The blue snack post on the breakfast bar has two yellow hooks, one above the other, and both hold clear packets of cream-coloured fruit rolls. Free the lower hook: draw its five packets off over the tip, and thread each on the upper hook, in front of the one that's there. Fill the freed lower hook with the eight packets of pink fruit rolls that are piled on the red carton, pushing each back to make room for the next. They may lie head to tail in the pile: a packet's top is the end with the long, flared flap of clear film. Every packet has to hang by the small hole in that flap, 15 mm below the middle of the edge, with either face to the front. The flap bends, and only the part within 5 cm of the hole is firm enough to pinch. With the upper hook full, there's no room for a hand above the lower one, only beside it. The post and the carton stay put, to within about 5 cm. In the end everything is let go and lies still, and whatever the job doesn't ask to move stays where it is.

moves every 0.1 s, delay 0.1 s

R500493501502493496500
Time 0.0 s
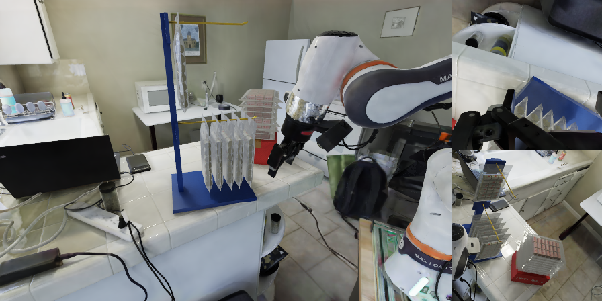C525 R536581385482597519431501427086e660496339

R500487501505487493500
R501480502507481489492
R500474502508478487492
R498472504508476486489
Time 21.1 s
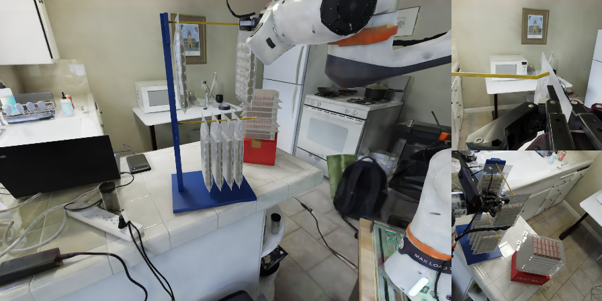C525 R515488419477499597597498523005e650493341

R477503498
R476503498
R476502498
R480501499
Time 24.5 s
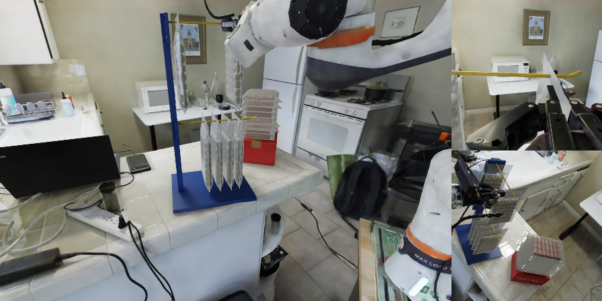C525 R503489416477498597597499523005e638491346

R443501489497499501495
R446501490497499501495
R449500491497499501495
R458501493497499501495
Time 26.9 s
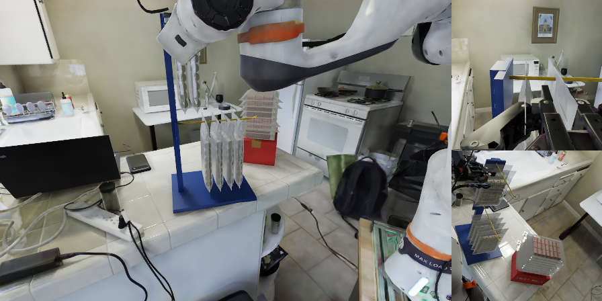C525 R475489411476500597597500524016e610495359

R502504500
R502503499
R502503499
R502502500
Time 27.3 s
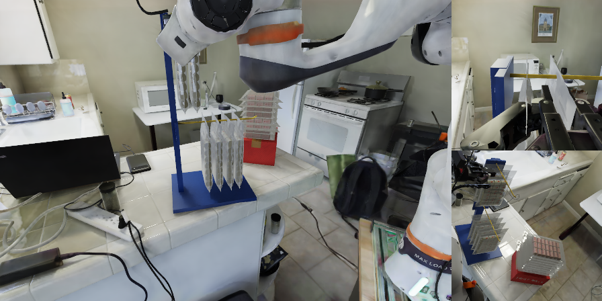C525 R475489411476501597597500524016e610495359

R502501500
R502501500
R502500500
R502500500
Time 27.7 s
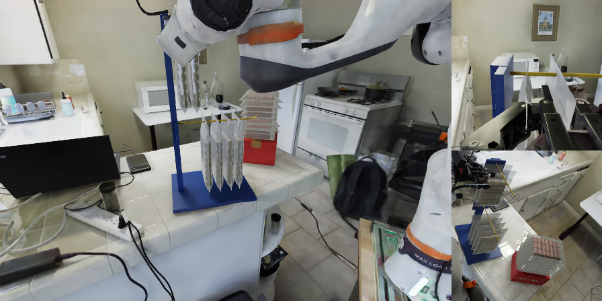C525 R475490411476501597597500524016e610495359

R502499500
R502499500
R502499500
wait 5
R502501494
R503501488
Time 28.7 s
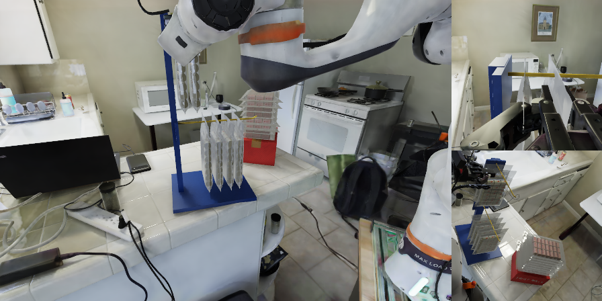C525 R476490411476501597597500524016e611495359

R506500475
R509500464
R513501456
R515503453
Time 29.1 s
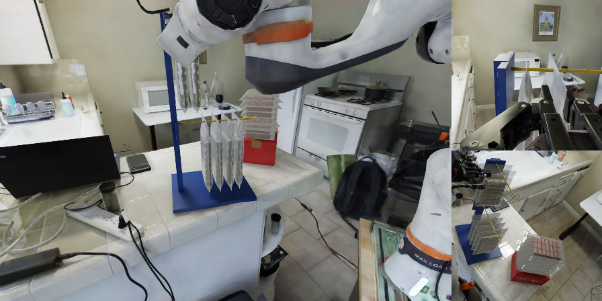C525 R477490402475501597597499525016e613494357

R520515465
R524526477
R523527489
R525531497501502502500
